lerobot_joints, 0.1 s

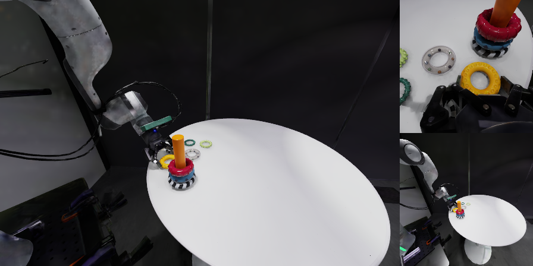R joints 9 31 12 -125 -64 122 -27, 495 42 12, 12 -69 -71, -98 -18 1, 88. Camera 255 -416 428, 60 64 -48, 72 -69 -2
{"j1.pos": 9.0, "j2.pos": 30.7, "j3.pos": 12.5, "j4.pos": -125.2, "j5.pos": -63.8, "j6.pos": 121.6, "j7.pos": -27.1, "grip.pos": 100}

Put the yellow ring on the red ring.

{"j1.pos": 9.3, "j2.pos": 31.1, "j3.pos": 12.4, "j4.pos": -124.6, "j5.pos": -63.8, "j6.pos": 121.3, "j7.pos": -26.7, "grip.pos": 100}
